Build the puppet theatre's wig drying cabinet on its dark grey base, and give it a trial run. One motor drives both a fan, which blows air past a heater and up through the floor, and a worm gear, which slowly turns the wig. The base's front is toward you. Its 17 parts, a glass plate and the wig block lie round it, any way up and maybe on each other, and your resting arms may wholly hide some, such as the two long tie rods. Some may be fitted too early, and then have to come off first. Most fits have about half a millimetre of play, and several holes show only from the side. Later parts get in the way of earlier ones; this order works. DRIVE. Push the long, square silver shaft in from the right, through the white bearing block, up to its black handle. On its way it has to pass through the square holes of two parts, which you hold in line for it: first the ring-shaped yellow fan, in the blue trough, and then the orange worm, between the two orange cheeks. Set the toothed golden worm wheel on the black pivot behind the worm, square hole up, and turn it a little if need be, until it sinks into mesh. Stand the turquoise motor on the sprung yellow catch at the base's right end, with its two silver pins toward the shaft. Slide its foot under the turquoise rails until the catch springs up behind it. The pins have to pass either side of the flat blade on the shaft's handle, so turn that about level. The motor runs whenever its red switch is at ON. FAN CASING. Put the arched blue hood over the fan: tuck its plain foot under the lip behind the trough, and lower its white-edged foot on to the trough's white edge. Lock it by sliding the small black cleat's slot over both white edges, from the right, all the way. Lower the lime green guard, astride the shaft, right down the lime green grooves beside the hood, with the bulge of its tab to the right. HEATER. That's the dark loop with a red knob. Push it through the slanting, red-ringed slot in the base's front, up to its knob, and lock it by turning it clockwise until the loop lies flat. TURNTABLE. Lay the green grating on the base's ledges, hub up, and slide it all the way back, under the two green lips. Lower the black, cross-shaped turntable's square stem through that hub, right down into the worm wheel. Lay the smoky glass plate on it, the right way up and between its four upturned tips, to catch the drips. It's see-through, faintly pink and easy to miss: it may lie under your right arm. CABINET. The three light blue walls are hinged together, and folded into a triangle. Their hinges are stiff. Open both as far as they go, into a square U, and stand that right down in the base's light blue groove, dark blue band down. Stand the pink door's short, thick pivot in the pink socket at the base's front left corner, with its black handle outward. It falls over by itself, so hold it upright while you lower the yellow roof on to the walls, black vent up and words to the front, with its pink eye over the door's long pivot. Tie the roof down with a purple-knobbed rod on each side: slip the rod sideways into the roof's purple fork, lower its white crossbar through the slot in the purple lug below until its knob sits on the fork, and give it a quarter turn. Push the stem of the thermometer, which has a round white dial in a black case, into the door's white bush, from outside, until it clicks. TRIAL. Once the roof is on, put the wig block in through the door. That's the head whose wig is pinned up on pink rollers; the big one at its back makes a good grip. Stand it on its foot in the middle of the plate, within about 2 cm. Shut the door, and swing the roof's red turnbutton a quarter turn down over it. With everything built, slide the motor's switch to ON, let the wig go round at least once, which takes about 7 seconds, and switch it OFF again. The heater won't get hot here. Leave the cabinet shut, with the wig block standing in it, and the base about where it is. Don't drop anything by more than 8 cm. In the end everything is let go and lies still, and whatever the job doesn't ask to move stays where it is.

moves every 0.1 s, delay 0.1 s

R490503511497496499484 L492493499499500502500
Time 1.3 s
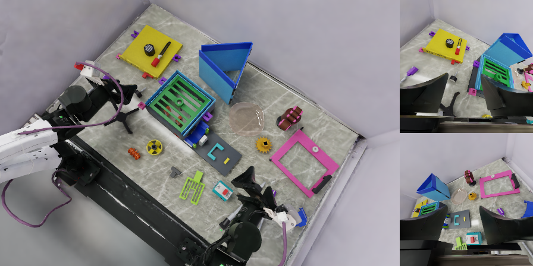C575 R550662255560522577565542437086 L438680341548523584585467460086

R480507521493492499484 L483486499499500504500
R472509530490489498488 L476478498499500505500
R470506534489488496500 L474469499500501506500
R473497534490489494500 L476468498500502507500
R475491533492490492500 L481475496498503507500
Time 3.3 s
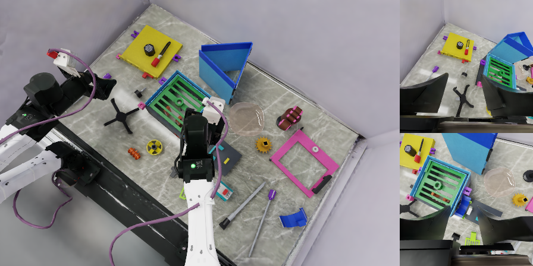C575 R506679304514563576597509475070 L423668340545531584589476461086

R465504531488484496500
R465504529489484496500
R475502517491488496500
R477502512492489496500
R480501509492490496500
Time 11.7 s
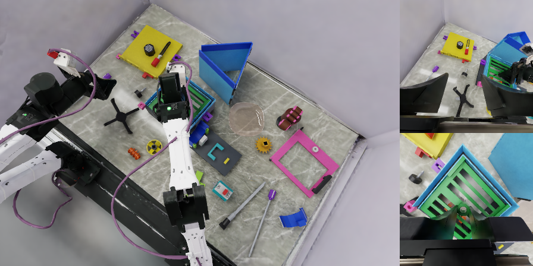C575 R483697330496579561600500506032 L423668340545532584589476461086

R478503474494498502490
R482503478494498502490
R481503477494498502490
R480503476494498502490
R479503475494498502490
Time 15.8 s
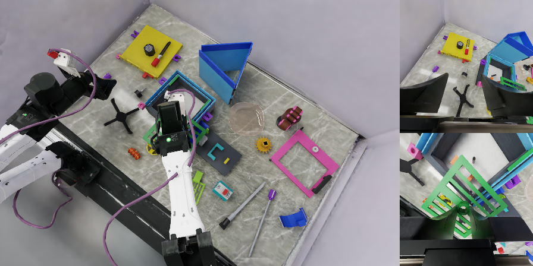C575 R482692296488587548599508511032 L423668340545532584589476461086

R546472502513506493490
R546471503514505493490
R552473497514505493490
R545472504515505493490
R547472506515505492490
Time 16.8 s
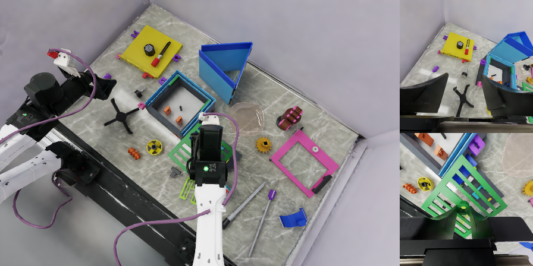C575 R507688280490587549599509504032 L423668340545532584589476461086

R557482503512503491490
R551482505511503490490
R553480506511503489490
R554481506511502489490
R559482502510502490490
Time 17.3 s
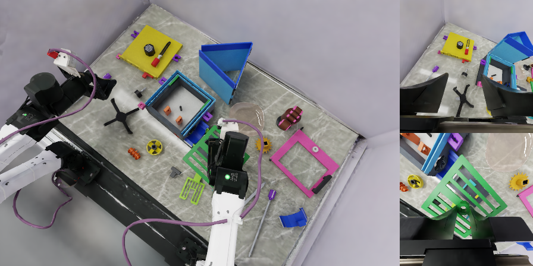C575 R519688276490586550599510503032 L423668340545532584589476461086

R553483504510503490490
R554483502509503489490
R554484501509502489490
R560484499509501489490
R555483502509502488490
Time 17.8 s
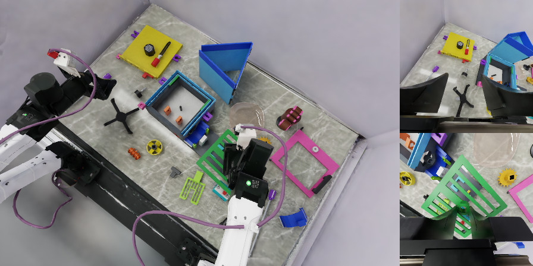C575 R532687271490585552599511502032 L423668340545532584589476461086

R557483502508502487490
R558483503508501487490
R563483502508501488490
R559483505508502488490
R561485504507502487490
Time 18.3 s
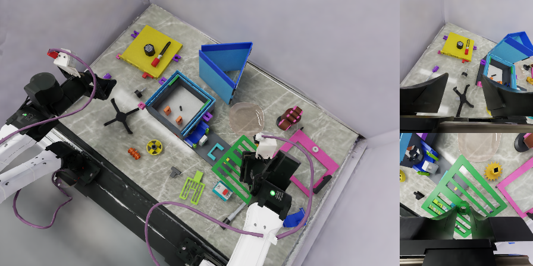C575 R545687266491584554599511500032 L423668340545532584589476461086

R560486502506501487490
R566486500506501488490
R560486501505502487490
R562490501505502487490
R561494503504501487490
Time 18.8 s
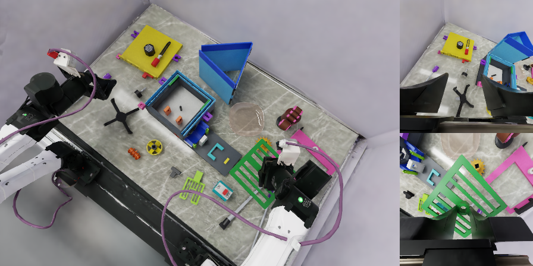C575 R559687262493583556599511498032 L423668340545532584589476461086

R568496503504501488490
R561495503504501487490
R560501505504502487490
R557506510504501487490
R562511516504501487490
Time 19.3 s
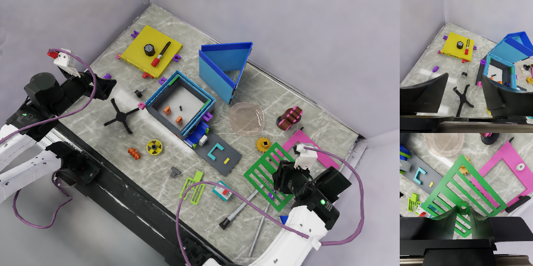C575 R571689260493583556599511496032 L423668340545532584589476461086

R558507515504501486490
R559509516504502485490
R560509519505502484490
R565513525506502484490
R559510521505503484490
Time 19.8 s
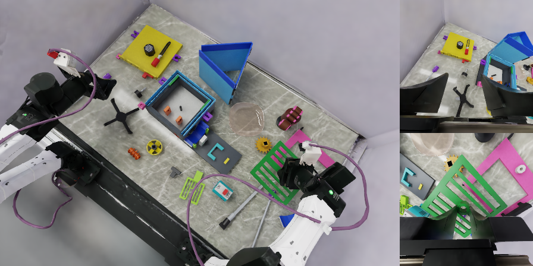C575 R579699264490583555599513498032 L423668340545532584589476461086

R557513519505503484490
R555511517505503484490
R557511519505503484490
R555508517505503484490
R548507512505503484490
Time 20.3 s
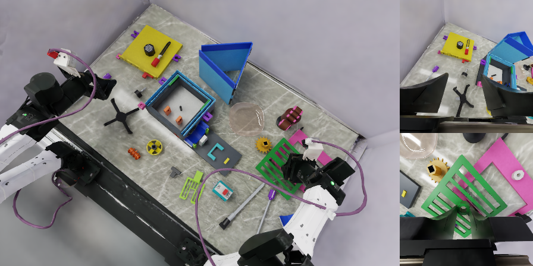C575 R586710268490583555599513498032 L423668340545532584589476461086

R543503509505503484490
R541502508505503484490
R539505506504503485490
R536508503503503487490
R533510501502503488490
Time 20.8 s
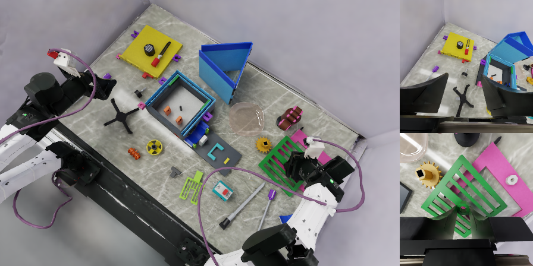C575 R590713271493582557599510498032 L423668340545532584589476461086

R532509501502503488490
R532510501502503488490
R532512501502503488490
R532511500501503488490
R532510500501503488490
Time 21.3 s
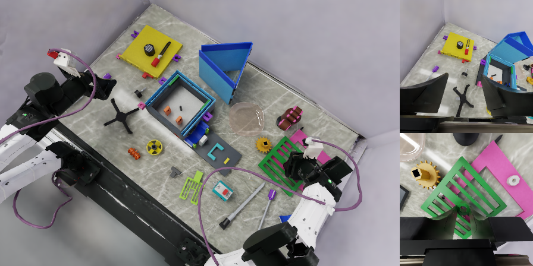C575 R590714271494581558600509498032 L423668340545532584589476461086

R531510499501503489490
R531510499501503489490
R531510499500503489490
R530510499500503489490
R528509498500503490490
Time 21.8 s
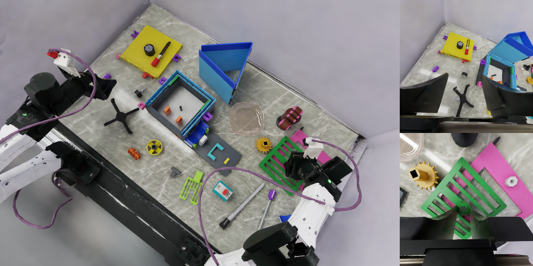C575 R591715272495581559600507498032 L423668340545532584589476461086

R523506497499503492490
R519505496499503494490
R517505496499503494490
R517505496498503494490
R514504497498503495490
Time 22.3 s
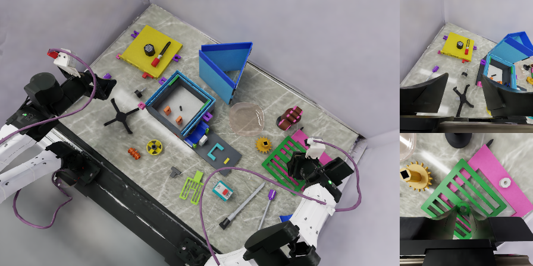C575 R595716272498580560600504498032 L423668340545532584589476461086

R509504497498502497490
R507503497498502498490
R506503497498502498490
R503502498499501499524
R500501500500500500524
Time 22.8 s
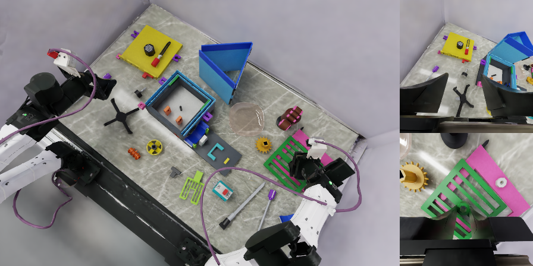C575 R596716272500579561600502498032 L423668340545532584589476461086

R500500500500500500521
R497493502
R497493503
R497493503
R497485499
R497477495
R497470491
R497463488
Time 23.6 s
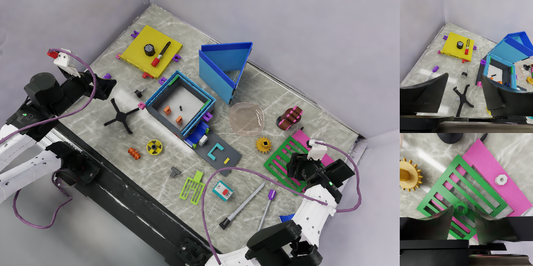C575 R597718271501580560600502496054 L423668340545532584589476461086

R496463489
R496464495
R496465502503498498500
R496467504503498497500
R496468505503498497500
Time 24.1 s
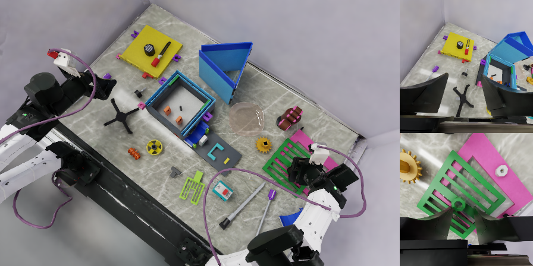C575 R597717267499582558600504496055 L423668340545532584589476461086

R496467505504499497500
R498469505504499497500
R501475505504499497500
R501487505
R500498504
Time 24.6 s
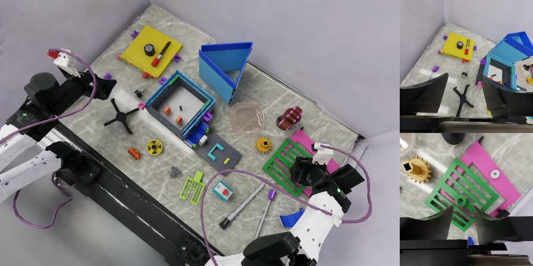C575 R597708267502580560600501496055 L423668340545532584589476461086

R499504503
R499505502
R499505502
R500505502
R500505501
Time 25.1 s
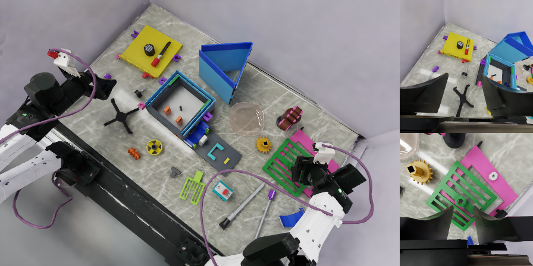C575 R597707267501580561600501497055 L423668340545532584589476461086

R500505501
R500505501
R500505501
R501504501
R501504501
R501502501
hold
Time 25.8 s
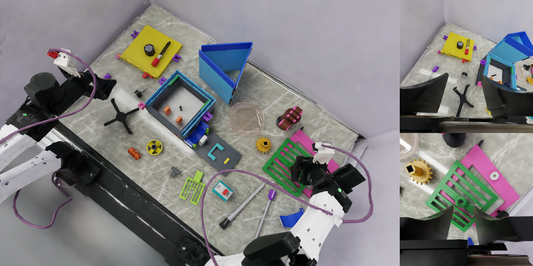C575 R597709267501580560600502497055 L423668340545532584589476461086

hold
hold
L506507490500500501490
L512513480499500502490
L517521470498500504492
L518524465498499504500
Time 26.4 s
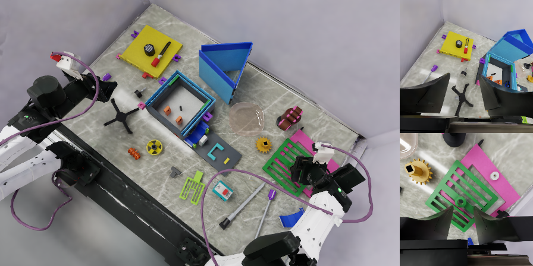C575 R597709267501580560600502497055 L425669338545532583589477460077

L512527467497495505500
L509529469496493506500
L507530471496491506500
L506530471497491507500
L499524482498490505500
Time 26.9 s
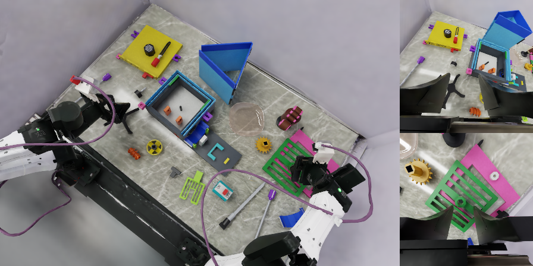C575 R597709267501580560600502497055 L436676321550535579587481454076

L499525482498490506500
L501524480499491506500
L506527473499492507500
L503521479499494505500
L501519482500492505500
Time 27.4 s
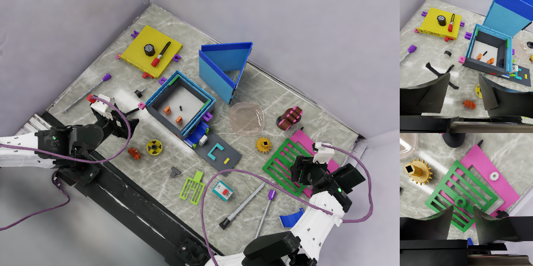C575 R597709267501580560600502497055 L442686310546541579588487455076

L503515481500492503500
L509516474501492503500
L514517469500494504500
L513516470501493504500
L511514472501493503500
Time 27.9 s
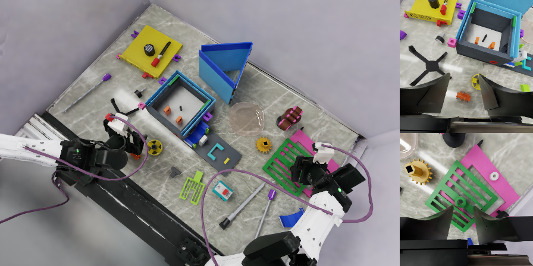C575 R597709267501580560600502497055 L446695300541547578590493456076

L511511473502493502500
L508511477503493502500
L505509482504494502500
L502505487504495502500
L500501492505496501500
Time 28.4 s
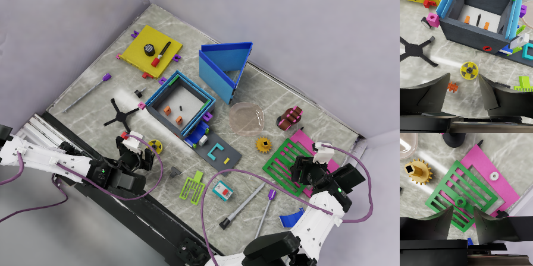C575 R597709267501580560600502497055 L453704286536552577591497459076

L500498494505497501500
L499498495505498502500
L499497496506498502500
L499497497506498503500
L499497497506499503500
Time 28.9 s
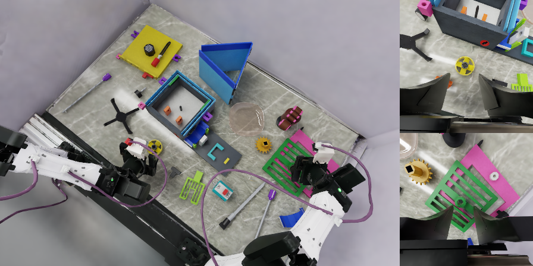C575 R597709267501580560600502497055 L456707282534553577592496462076

L499496498506499503500
L498496498505500503500
L498495499505500503500
L496494501505500502500
L495494502506500502500
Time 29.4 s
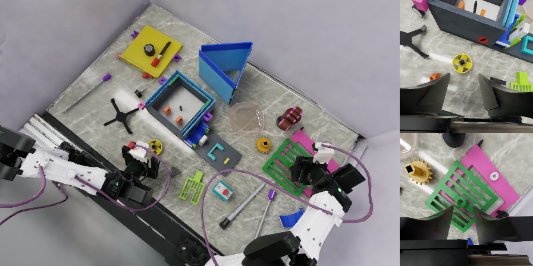C575 R597709267501580560600502497055 L457708280534553578593497462076

L495494503506500503500
L495494503506500503500
L495493504506500503500
L496493504505500502500
L496494504505500502500
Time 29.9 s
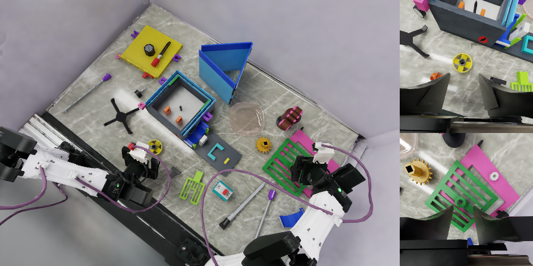C575 R597709267501580560600502497055 L457708279533552579593498462076

L497496503503500501500
L498498502
hold
hold
hold
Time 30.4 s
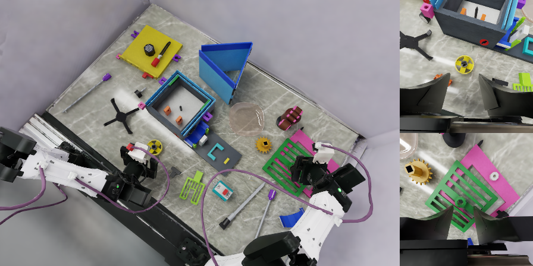C575 R597709267501580560600502497055 L456707280532550580593501462076

L502504507499498500500
L505508515499496500500
L507512523499494500500
L508515525498494501500
L506513519499496502500
L504515511
L503517506498500502500
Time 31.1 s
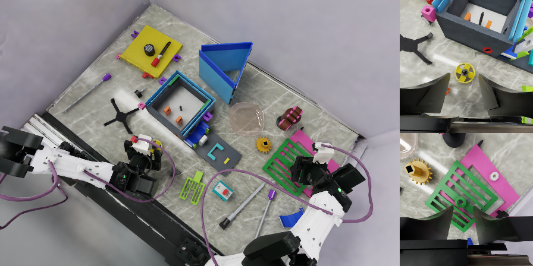C575 R597709267501580560600502497055 L458709287527550583595500469076

L502519506
L499517506
L498517504
L498516502
L498518501
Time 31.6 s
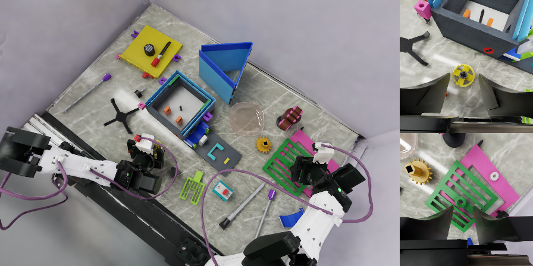C575 R597709267501580560600502497055 L459712289526550583595500470076

L497519501
L496517501
L496514501
L497510501
L497509501
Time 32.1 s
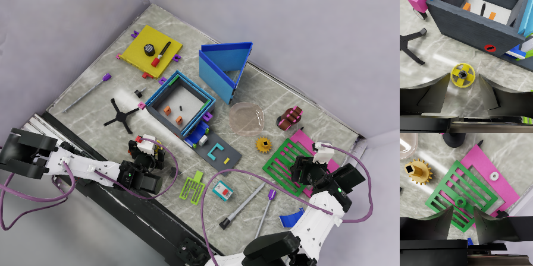C575 R597709267501580560600502497055 L459715289526550583595500470076

L496509501
L496509501
L496508501
L498506501
L499504499
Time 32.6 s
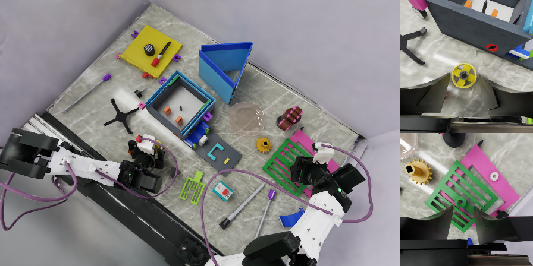C575 R597709267501580560600502497055 L459716289526550583595501469076

L500502499
hold
hold
hold
hold
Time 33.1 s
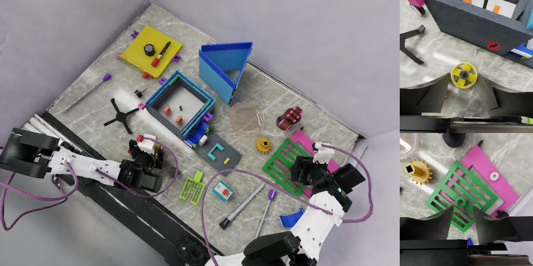C575 R597709267501580560600502497055 L459717289526552582595501469076

L500500500501499500472
L500500500501499500472
L500499500501499500480
L500499500500499499487
L501499500500499499487
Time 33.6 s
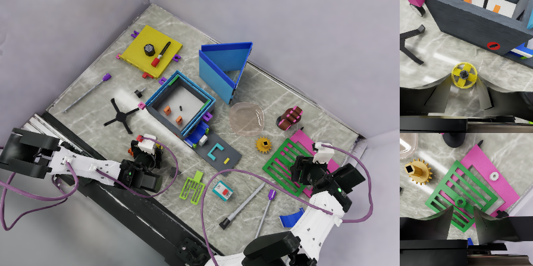C575 R597709267501580560600502497055 L459717289526552582595501469062

L501499500500499499487
hold
hold
hold
hold
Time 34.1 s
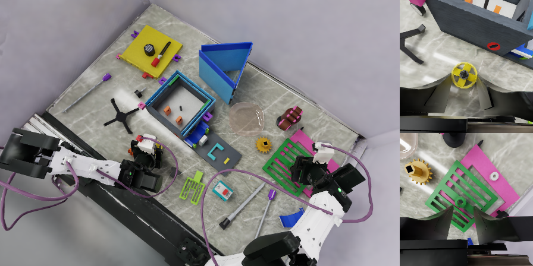C575 R597709267501580560600502497055 L459717289525552582595501470062

hold
L501488498497499499490
L501478497493498499490
L501474494486495498490
L502473493479493496490
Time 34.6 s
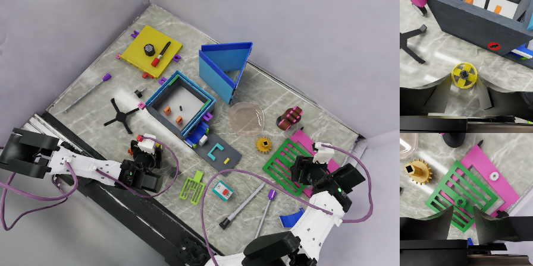C575 R597709267501580560600502497055 L458716289524554581596501471062

L499478491474492496490
L496485489472492498490
L495489486471492499490
L497490484470492498490
L498491483469492497490
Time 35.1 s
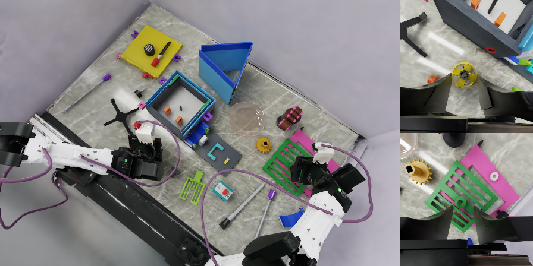C575 R597709267501580560600501497055 L459710287517573566598492484062

L498491482469492496490
L500491481469493496490
L501492480469493495490
L503492479469493494490
L503491479469492494490
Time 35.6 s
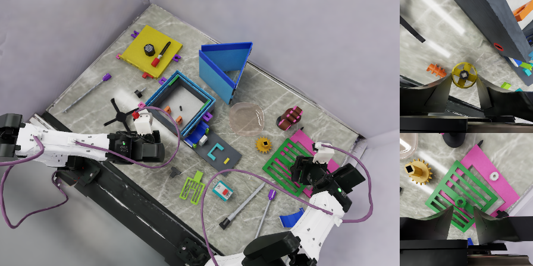C575 R597709267501580560600501497055 L458709284510591540599489500062

L505490479469493493490
L506489479469493493490
L507489479469493492490
L507488478469493492490
L507489478469493492490
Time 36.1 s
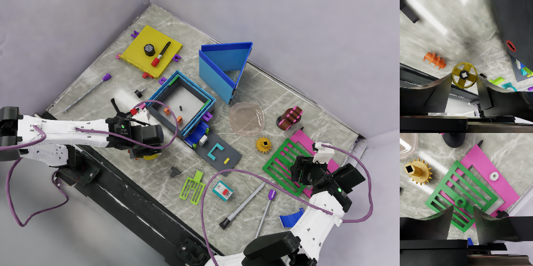C575 R597709267501580560600501497055 L457709280509599510598490517062

L506490478468493493490
L505494478468492494490
L503498477468492495490
L502503478471494495490
L501505479475496495490
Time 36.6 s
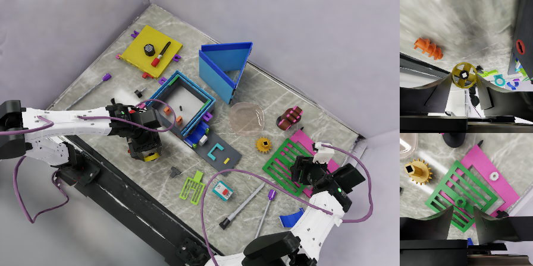C575 R597709267501580560600501497055 L458708277513597480595494532062

L503505482480497494490
L505503485483497494490
L505502487485497493490
L505502489486497494490
L504503489487498494490
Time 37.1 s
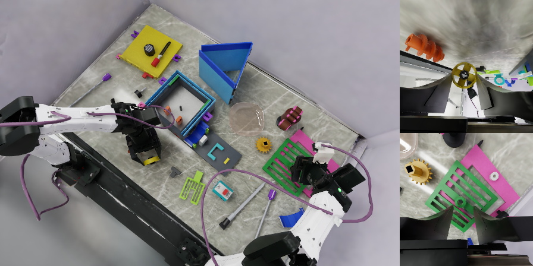C575 R597709267501580560600501497055 L457712274514592464593500537062

L504500490489499495490
L504498491491499495490
L503495492493500495490
L503495493494500495490
L502495493494500496490
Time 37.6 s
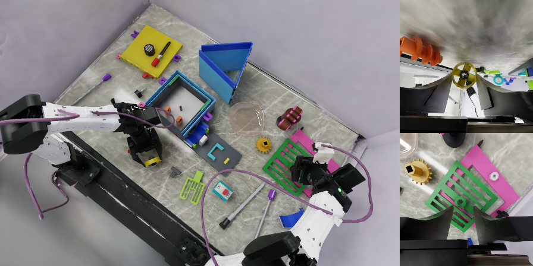C575 R597709267501580560600501497055 L458714273516589458592502539062

L501495493495500496490
L501496494495500496490
L501496495497500497490
L502496498498500497490
L502496500
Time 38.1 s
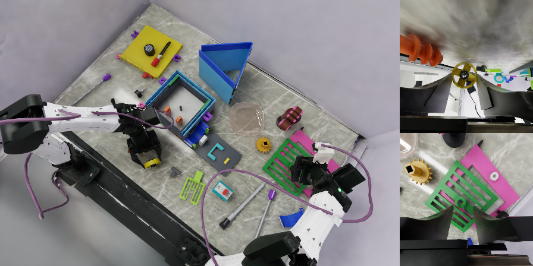C575 R597709267501580560600501497055 L458713271518587454592502540062

L501497500
L500498501
L500498500
hold
hold
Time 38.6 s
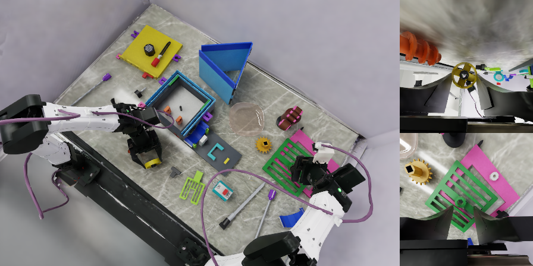C575 R597709267501580560600501497055 L458713271520586453592501540062

hold
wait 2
L500503500
L500506500501500500490
L500509500
L500511500502500499490
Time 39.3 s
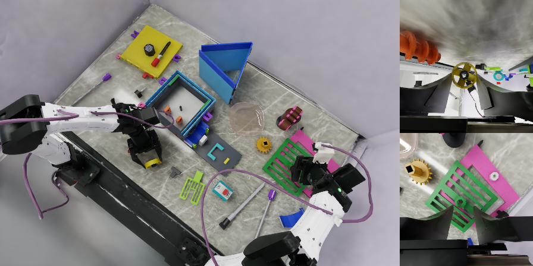C575 R597709267501580560600501497055 L458713271520586454592500540062

L501509500
L501507501
L502504502
L502504502
L501504501
